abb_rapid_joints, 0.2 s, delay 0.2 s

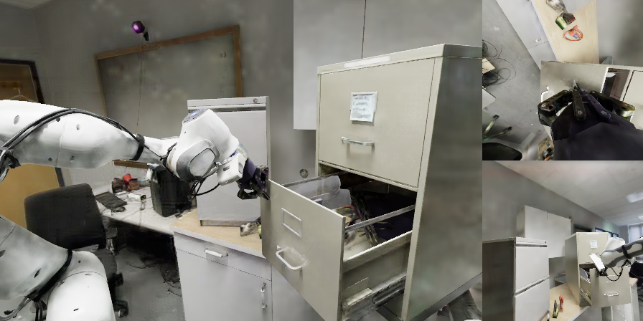R joints -23 -35 -1 -145 0 149 91, 467 -210 377, 57 -24 -78, 71 -34 62, 0. Camera -175 -548 681, 81 53 -25, 54 -84 -5
MoveAbsJ [-23.2,-34.9,-1.2,-145.1,0.2,148.6,90.8], vmax, fine, tool0;
g_MoveTo 0.0;

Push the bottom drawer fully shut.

MoveAbsJ [-24.3,-6.0,-1.8,-120.2,-0.1,155.1,89.9], vmax, fine, tool0;
